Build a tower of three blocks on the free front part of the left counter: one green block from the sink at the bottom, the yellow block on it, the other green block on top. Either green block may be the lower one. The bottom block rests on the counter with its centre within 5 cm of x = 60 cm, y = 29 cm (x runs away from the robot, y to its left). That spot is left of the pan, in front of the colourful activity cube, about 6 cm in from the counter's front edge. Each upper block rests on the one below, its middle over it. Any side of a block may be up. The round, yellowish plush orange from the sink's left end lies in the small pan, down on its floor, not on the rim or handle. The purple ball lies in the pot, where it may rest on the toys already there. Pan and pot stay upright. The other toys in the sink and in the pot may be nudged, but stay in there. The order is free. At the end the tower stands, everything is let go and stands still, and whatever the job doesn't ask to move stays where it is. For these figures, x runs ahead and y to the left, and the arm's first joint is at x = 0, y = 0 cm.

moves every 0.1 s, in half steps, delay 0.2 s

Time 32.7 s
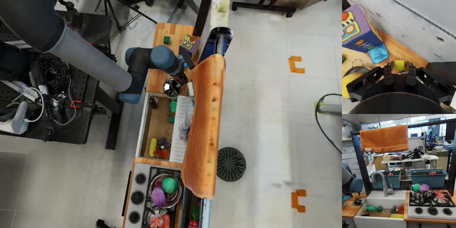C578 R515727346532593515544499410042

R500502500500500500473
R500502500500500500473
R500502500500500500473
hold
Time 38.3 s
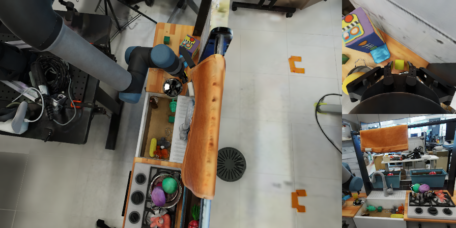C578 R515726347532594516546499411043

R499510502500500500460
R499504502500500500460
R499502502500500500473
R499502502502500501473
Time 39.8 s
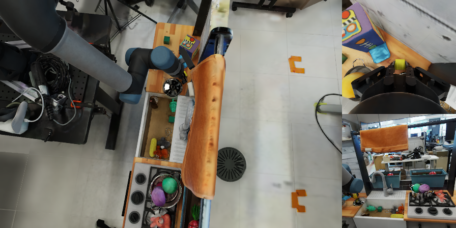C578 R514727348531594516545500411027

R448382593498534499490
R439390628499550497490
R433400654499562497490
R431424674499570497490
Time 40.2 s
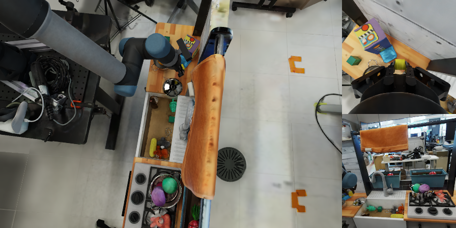C578 R509715356532594513536500407026

R430444686499576497490
R435474680499570497490
R440498671499564497490
R451526641500552496490
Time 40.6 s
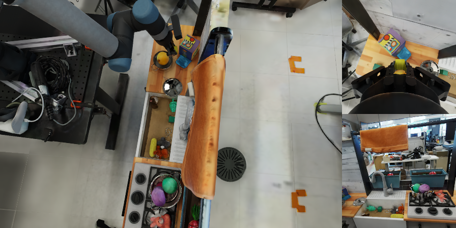C578 R501708376534594503508500400026

R461548617500540496490
R472558580499528497490
R483562554499518497490
R491554531499510497490
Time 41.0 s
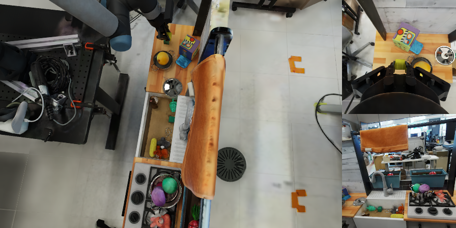C578 R496711391535594496488500401026

R497544519501506498490
R499532511
R502524505
R503514504
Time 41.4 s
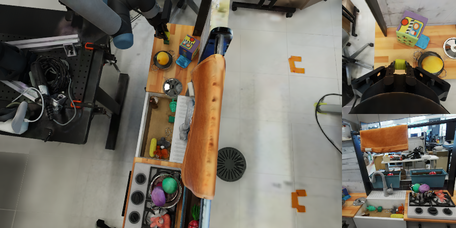C578 R494718396535593494482500402026

R503508504
R503504504
hold
hold
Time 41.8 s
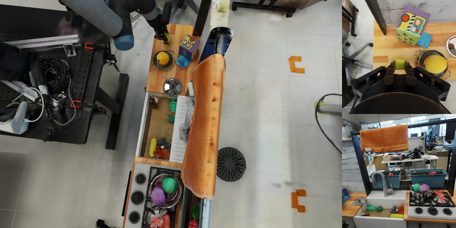C578 R494721396535594494482500402027

hold
hold
hold
hold
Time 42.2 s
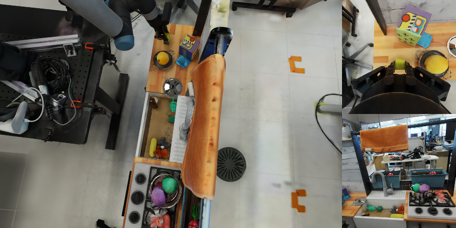C578 R494721397535593494482500402027

hold
R498498499498500499516
R498498499498500499516
R498498499500500500516
R498498499500500500516
R500480500500500500510
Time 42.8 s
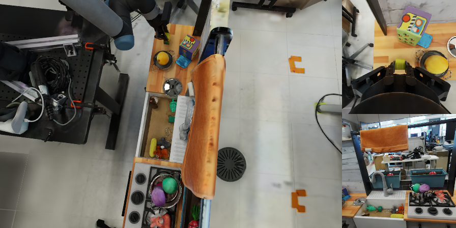C578 R494720397536593494482500402032

R501460498
R502430483
R503406468
R503402423
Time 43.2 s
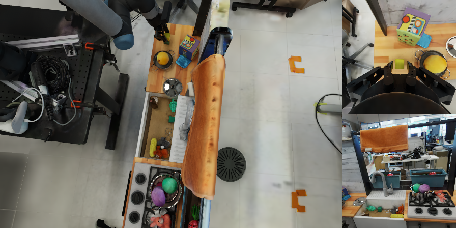C578 R494719397536593493482500402042

R506404382499498502500
R508428340
R509452311
R511480294501498503500
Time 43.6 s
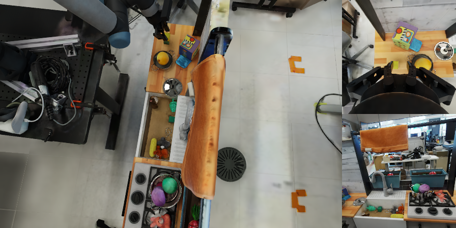C578 R494708389536593493482500402042

R511502285
R511522281501496503500
R511538281
R510554283
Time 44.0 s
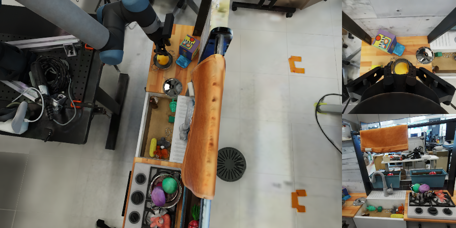C578 R496704363535594494483499401042

R508568286501496503500
R506582290
R509592293501496503500
R509604302
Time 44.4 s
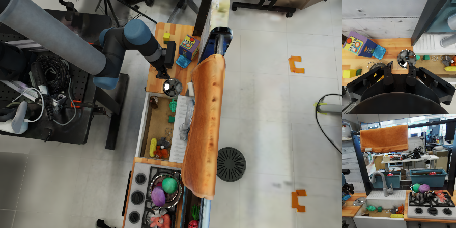C578 R497711337534594494485499401042

R508614309
R508622331501498503500
R505626350
R504624383
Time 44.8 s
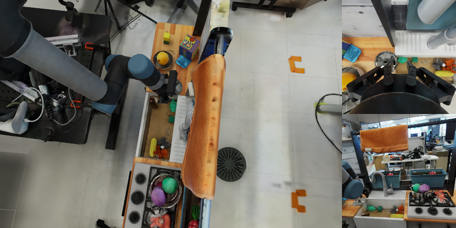C578 R499723314533594495486499401042

R502620409
R501606437
R501592458
R501570476
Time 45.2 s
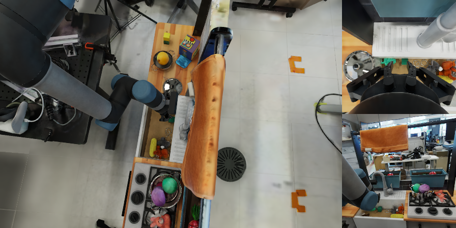C578 R499737300533594495487499401042

R500552487
R500534491
R498520495
R500512496
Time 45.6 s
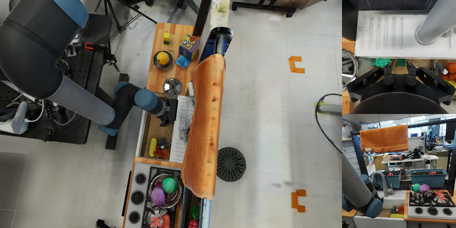C578 R499745297532594495487499401042

R499508497
R499506497
R499506497
R499504497
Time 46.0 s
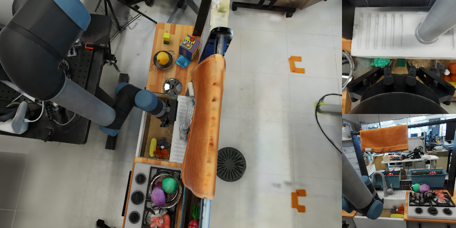C578 R499746297532594495487499401042

R499504497
hold
hold
hold
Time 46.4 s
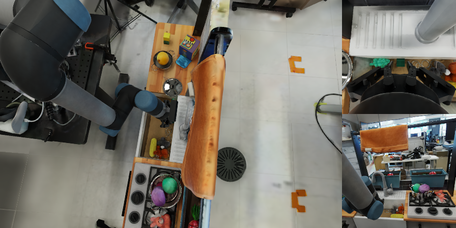C578 R499746297532594495487500401042

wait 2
R500502500
R499508497
R500512496
R501518494501502498500
R500522496
R500526496
R501528498
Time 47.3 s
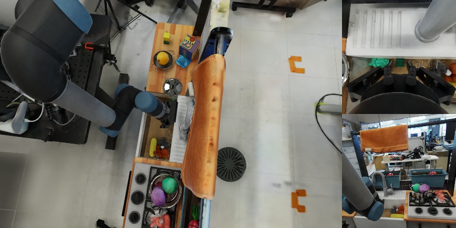C578 R499748296533594495486500401042

R501528498
R500528500
R500528500
R500522500500500500460
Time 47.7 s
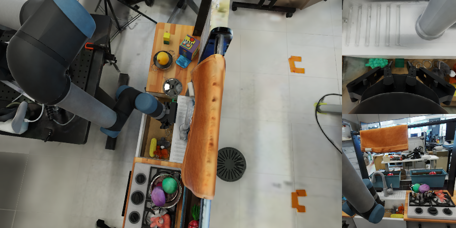C578 R499751296533594495486500401042

R500516500500500500460
R500510500500500500460
R500506500
R500502500500500500472
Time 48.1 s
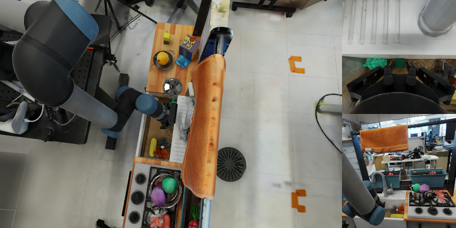C578 R499754296533594495486500401028

R500502500500500500472
R500502500500500500472
hold
R496482500
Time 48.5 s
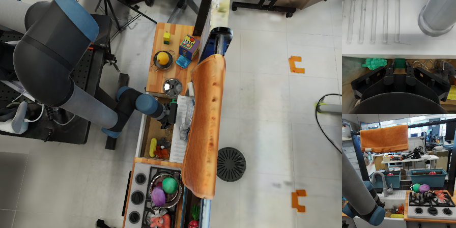C578 R499754296533594495486500401028

R495464502
R491430509
R489400517
R486370540499500497490
R485348564
R485342600498502495490
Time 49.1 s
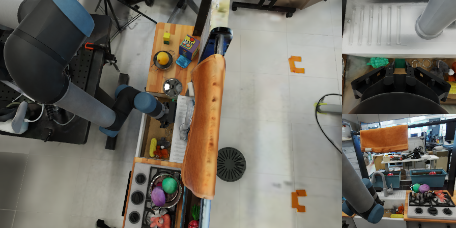C578 R498748297533594495486500401028

R484342629499502493490
R484354654498502490490
R486364673498502490490
R487380689497504487490
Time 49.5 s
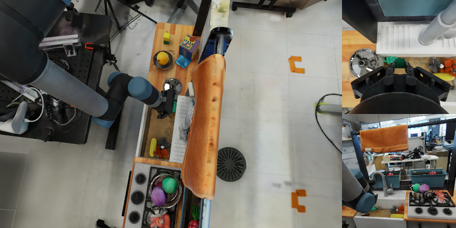C578 R496728309535593495485500401028

R489394698497504487490
R489408706497504487490
R489420710497504487490
R491432715497504487490
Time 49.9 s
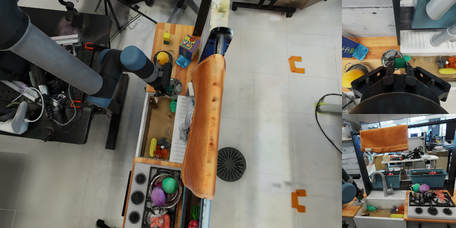C578 R495714332539592493484500401028

R492442718497502487490
R492454718497502487490
R492462718499502488490
R494474706498502490490
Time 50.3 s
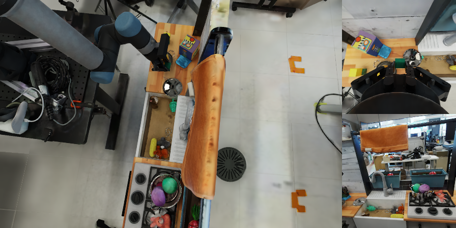C578 R494707357544590492482500402028

R495482695498502490490
R496496671499502493490
R495510650
R496524617
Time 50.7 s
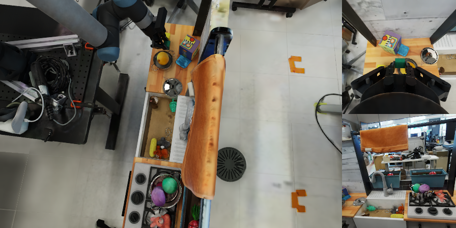C578 R494705381547588491481500402028

R497534590
R497536559
R497536537
R497530519
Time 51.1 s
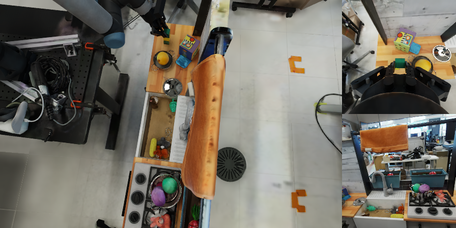C578 R494707394548587491481500402028

R497524510
R499516506
R498510504
R498506504
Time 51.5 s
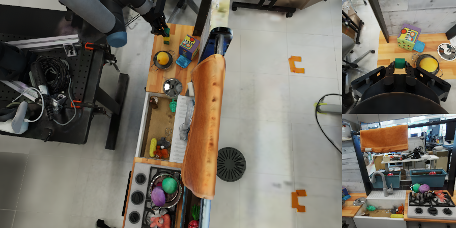C578 R493711397548587491481500402028

R498502504
hold
hold
hold
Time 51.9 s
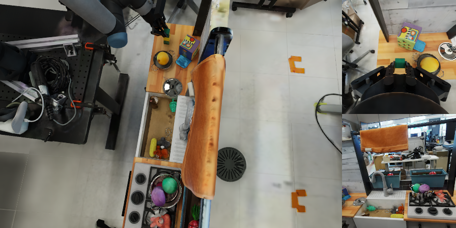C578 R493712397548587491481500402028

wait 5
R501500498500500500516
R501500498500500500516
R501500498500500500516
R501500498500500500516
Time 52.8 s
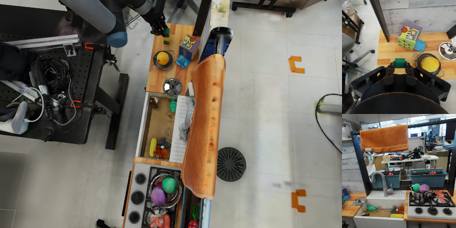C578 R493712397548587491481500402028

R501482498500500500510
R501462498
R490432497500500504500
R479406496502500510500
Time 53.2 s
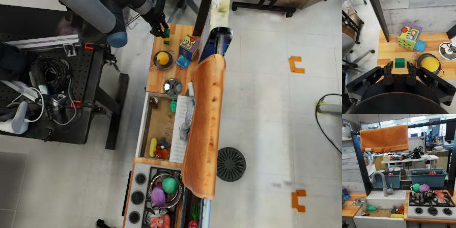C578 R493711397548587491481500402044

R466392496504500522500
R454384494507500535500
R452390493507500535500
R450400492508500533500
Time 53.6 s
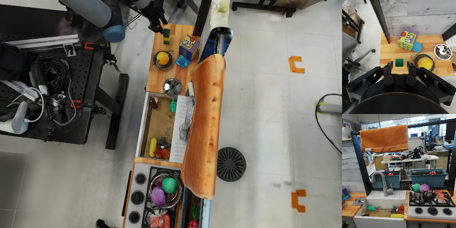C578 R491701397543590491481500402044

R458418494506502523500
R466434496503502515500
R477456497503502508500
R486472497
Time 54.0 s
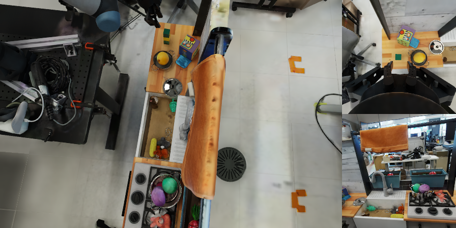C578 R485690396531595494481500402044

R492484498
R495492497
R496496498
R498496499
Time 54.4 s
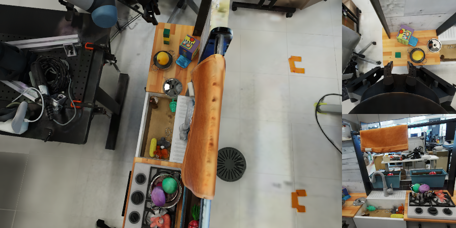C578 R484687396530595494481500402044

hold
hold
hold
hold
hold
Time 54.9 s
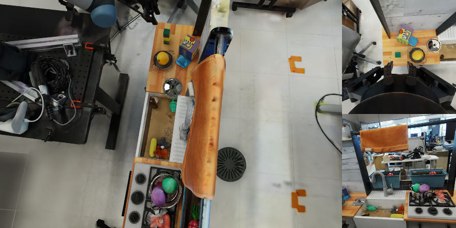C578 R484686396529595494481500402044

hold
hold
hold
hold
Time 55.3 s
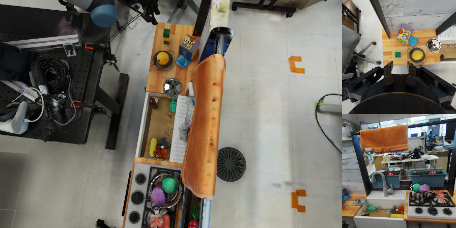C578 R484686396529595494481500402044

hold
hold
hold
hold
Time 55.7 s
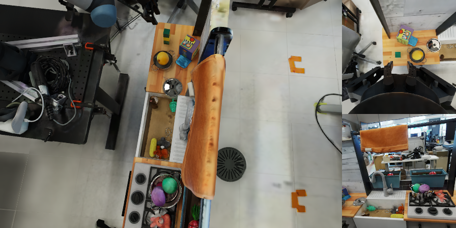C578 R484686396529595494481500402044

hold
hold
hold
